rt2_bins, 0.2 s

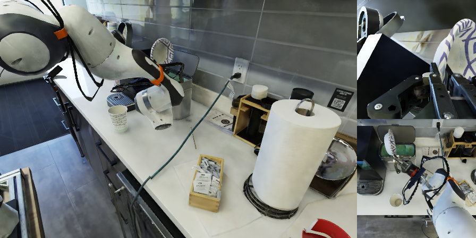R 708 208 289, 38 79 48, 71 -58 39, 11. Camera 260 -571 539, 52 67 -53, 80 -61 1

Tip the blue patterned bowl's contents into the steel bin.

0 112 116 117 101 122 128 224
